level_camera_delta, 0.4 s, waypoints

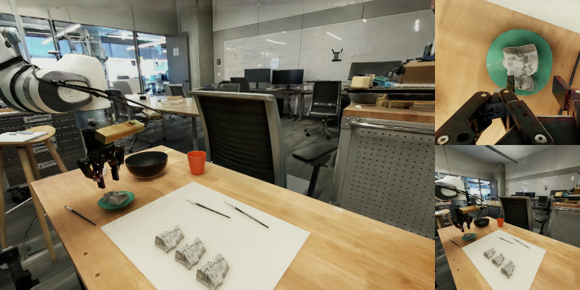R -332 296 579, 2 100 2, -40 3 -92, 44. Camera 387, -1 31 95, 100 2 0

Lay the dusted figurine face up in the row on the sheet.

R516493508497495502528
